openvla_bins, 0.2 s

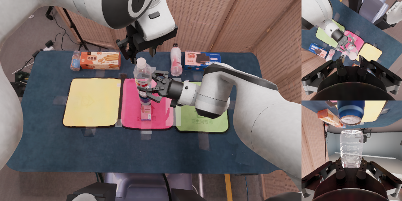R -29 -76 646, -96 -27 9, -29 90 -33, 50. L -23 -136 482, -1 36 93, -88 44 -18, 52. Camera 842, 0 -34 -94

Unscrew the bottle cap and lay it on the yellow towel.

128 128 128 128 128 128 149 127 133 139 128 128 128 155
